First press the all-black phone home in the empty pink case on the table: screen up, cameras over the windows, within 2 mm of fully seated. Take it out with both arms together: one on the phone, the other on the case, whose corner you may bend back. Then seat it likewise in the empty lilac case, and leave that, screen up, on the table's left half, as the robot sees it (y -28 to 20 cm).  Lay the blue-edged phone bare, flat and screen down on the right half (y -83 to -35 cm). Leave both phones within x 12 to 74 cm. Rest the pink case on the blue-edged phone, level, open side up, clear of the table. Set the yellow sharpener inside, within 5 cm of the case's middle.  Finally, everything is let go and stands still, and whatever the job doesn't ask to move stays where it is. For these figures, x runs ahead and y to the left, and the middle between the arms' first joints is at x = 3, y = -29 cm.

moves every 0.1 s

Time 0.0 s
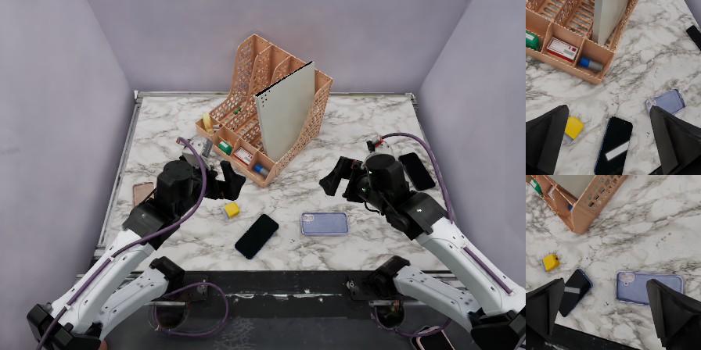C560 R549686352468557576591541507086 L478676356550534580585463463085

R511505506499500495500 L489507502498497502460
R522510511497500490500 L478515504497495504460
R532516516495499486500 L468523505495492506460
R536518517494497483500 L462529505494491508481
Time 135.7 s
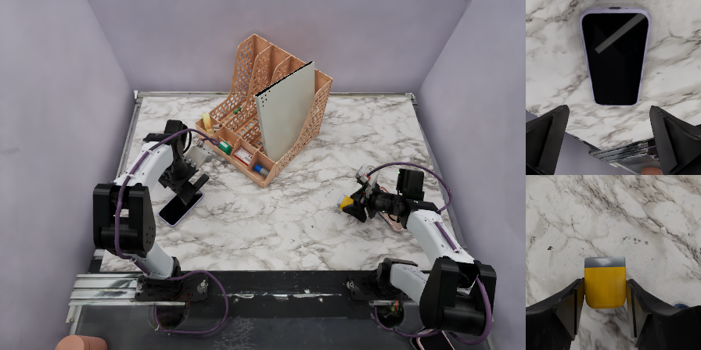C560 R565719353429552547556501583041 L435721363499599510579507439084

R538495503505508502490
R529494504505506502490
R527493504506504501490
R529491505506504501490
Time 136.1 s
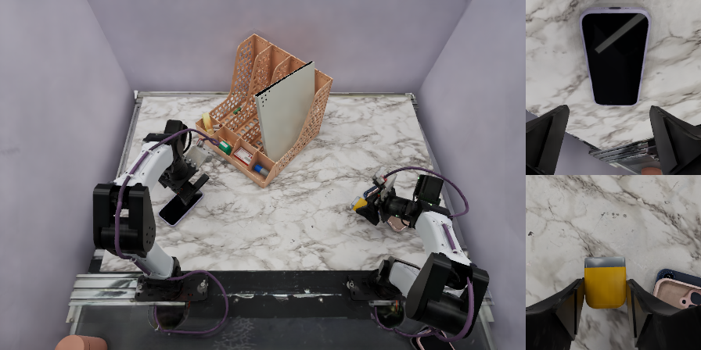C560 R576720352436553556566502575041 L435721363499599510579507439084

R540490507506508501490
R532489509506506501490
R531488510507505501490
R532488510508505501490
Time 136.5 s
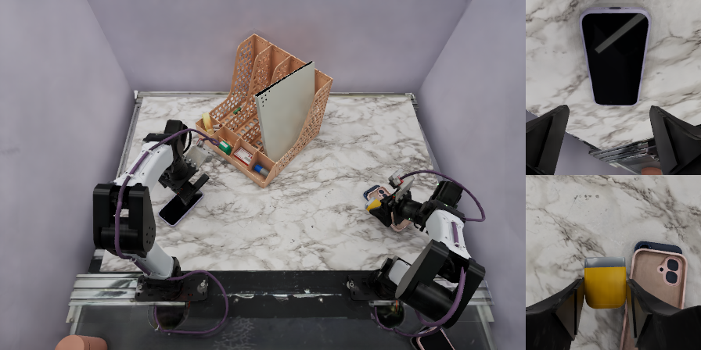C560 R587721352444553563575502566041 L435721363499599510579507439084

R539487511507508501490
R534488511508506500490
R528490511508504499490
R524493511507503500490
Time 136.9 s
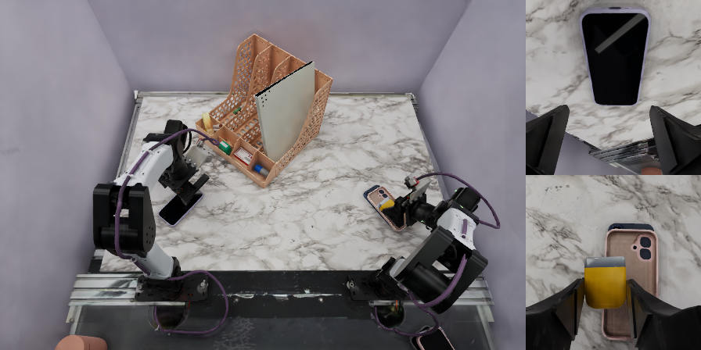C560 R597721351451552570582501557041 L435721363499599510579507439084

R524494511507503500490
R523493512507503500490
R517491513508501499490
R512493513508499499490
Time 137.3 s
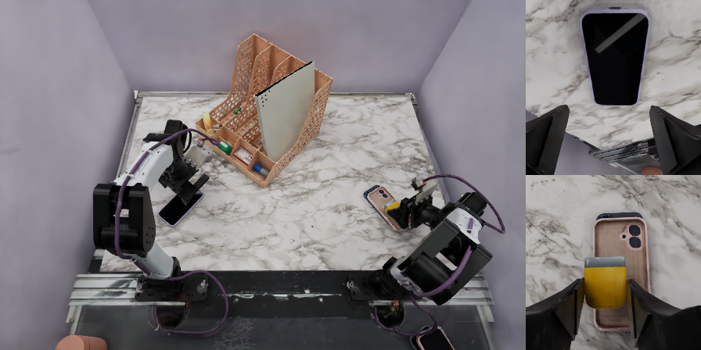C560 R601722351454553572585503552041 L435721363499599510579507439084

R510495514508498498490
R509498513508498499490
R508500513508498499490
R507502511507498499490
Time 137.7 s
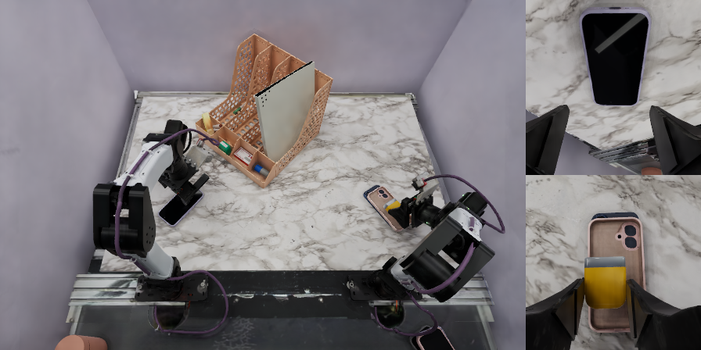C560 R603723352455552572585502552041 L435721363499599510579507439084

R505504510507498499490
R504502509506498500490
R504500508506498500490
R504497508506498500490
